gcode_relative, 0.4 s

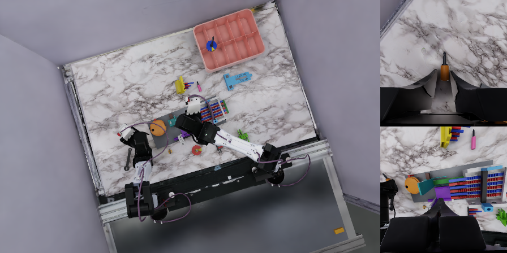R 323 28 142, 55 12 -83, -6 -98 -18, 0. L 358 327 19, 73 44 -52, 52 -85 0, 32. Camera 228 49 1462, 5 -1 -100, -29 -96 0

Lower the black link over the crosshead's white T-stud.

T2 G91 G1 X-13.2 Y-8.7 Z9.1 A0.1 B0.3 C-0.3 S34.4
